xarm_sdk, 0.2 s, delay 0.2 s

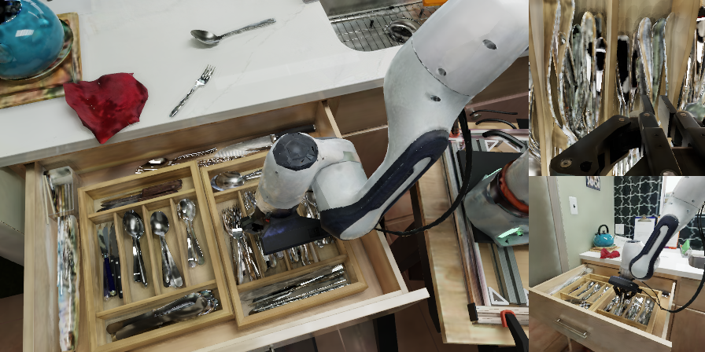R 557 84 -139, 14 5 -99, 92 37 15, 14. Camera 546 377 708, 2 -46 -89, -100 -5 0
arm.set_servo_cartesian([556.7, 83.6, -138.8, 171.6, 0.2, 112.2])
arm.set_gripper_position(131)

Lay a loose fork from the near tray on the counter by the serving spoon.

arm.set_servo_cartesian([559.0, 84.2, -156.9, 171.6, 0.2, 112.2])
